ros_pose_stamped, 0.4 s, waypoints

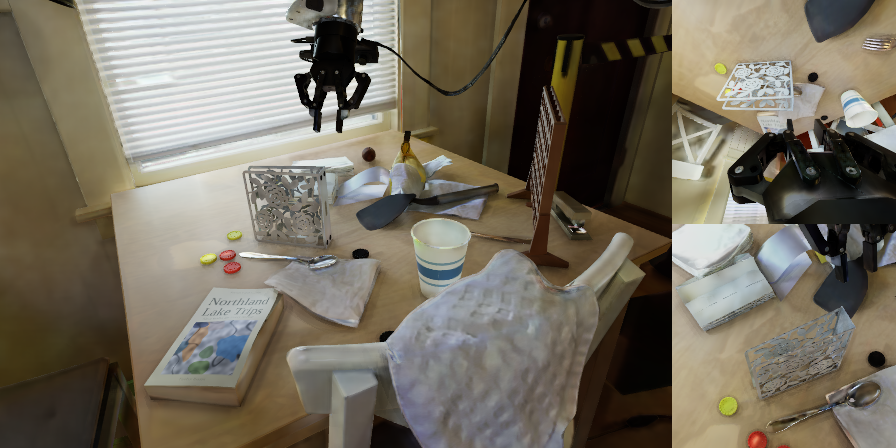R 724 219 230, -22 44 -87, -88 -47 -2, 37. Camera 171 734 439, 64 -60 -48, -71 -70 -8
pose: {position: {x: 0.7238, y: 0.2189, z: 0.2303}, orientation: {x: -0.831, y: 0.495, z: 0.215, w: 0.138}}
gripper: {position: 0.0372}

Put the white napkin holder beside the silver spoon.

pose: {position: {x: 0.6936, y: 0.2053, z: 0.2537}, orientation: {x: -0.827, y: 0.498, z: 0.227, w: 0.130}}
gripper: {position: 0.0882}
